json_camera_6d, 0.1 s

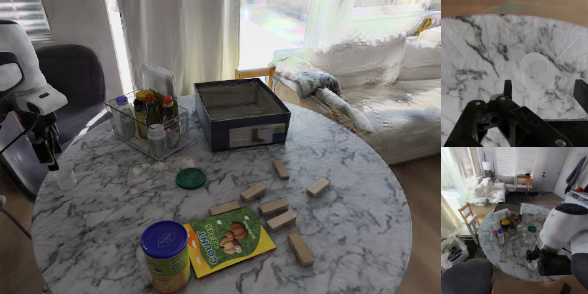R -434 34 763, -2 80 59, -32 -57 76, 72. Camera 573, 1 -81 -58
{"arm": {"position": [-0.434, 0.034, 0.763], "rotation": [-0.947, 0.178, -0.268, -0.321, -0.567, 0.759], "gripper": 0.072}}

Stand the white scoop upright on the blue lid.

{"arm": {"position": [-0.429, 0.033, 0.768], "rotation": [-0.955, 0.163, -0.247, -0.296, -0.559, 0.775], "gripper": 0.072}}
